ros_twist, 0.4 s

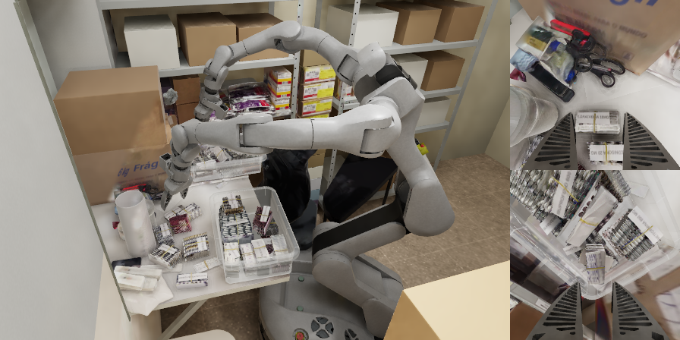R 671 -341 176, 34 -10 -94, 28 96 0, 55. L 684 21 66, 32 -22 -92, -56 -83 0, 85. Camera 219 1010 932, 11 -82 -56, -99 -14 0

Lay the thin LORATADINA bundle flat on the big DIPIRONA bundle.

right_twist: {linear: {x: 0.000, y: 0.000, z: 0.000}, angular: {x: 0.00, y: 0.00, z: 0.00}}
right_gripper: {position: 0.056}
left_twist: {linear: {x: -0.001, y: 0.001, z: -0.010}, angular: {x: 0.00, y: 0.00, z: 0.00}}
left_gripper: {position: 0.111}
